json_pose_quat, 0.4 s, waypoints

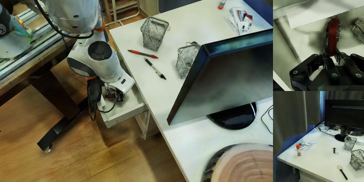R 380 189 -121, 6 12 -99, -78 63 3, 21. Camera 668 -36 626, -30 34 -89, 75 66 1
{"arm": {"position": [0.380, 0.189, -0.121], "rotation": [0.053, -0.429, 0.901, 0.041], "gripper": 0.021}}

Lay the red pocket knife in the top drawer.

{"arm": {"position": [0.384, 0.187, -0.117], "rotation": [0.067, -0.437, 0.896, 0.036], "gripper": 0.037}}
